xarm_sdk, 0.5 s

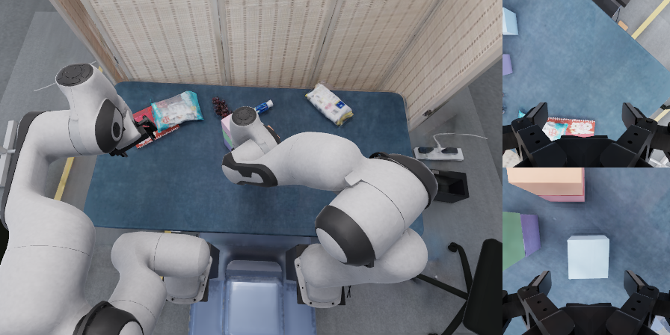R 359 38 145, 0 0 -100, -79 -61 0, 85. L 311 360 365, 1 0 -100, -61 79 0, 85. Camera -39 12 1123, 36 0 -93, 3 -100 0
right.set_servo_cartesian([359.3, 38.1, 145.0, 179.9, 0.0, -52.5])
right.set_gripper_position(849)
left.set_servo_cartesian([311.0, 359.6, 365.1, -179.9, 0.4, -142.5])
left.set_gripper_position(850)

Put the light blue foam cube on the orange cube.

right.set_servo_cartesian([356.1, 37.8, 111.8, 179.9, 0.0, -52.5])
right.set_gripper_position(850)
left.set_servo_cartesian([311.2, 359.5, 365.0, -180.0, 0.3, -142.5])
